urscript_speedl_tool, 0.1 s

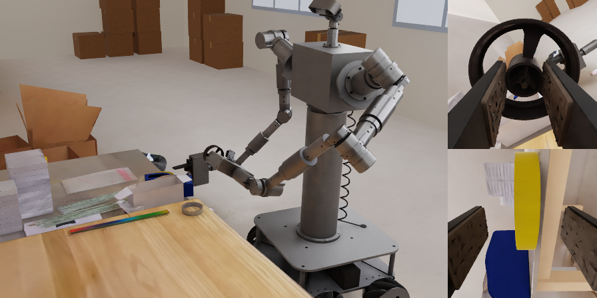R -223 895 2103, -87 1 -50, 1 100 0, 56. L -32 635 1651, -44 0 90, 74 57 36, 25. Camera 908, 0 34 94, 100 0 0

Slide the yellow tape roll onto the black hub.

speedl(in_tool([-0.009, 0.003, 0.012, 0.02, -0.02, 0.01]), a=5) # right
rq_move(113) # right
speedl(in_tool([0.000, 0.000, 0.000, 0.00, 0.00, 0.00]), a=5) # left
rq_move(209) # left
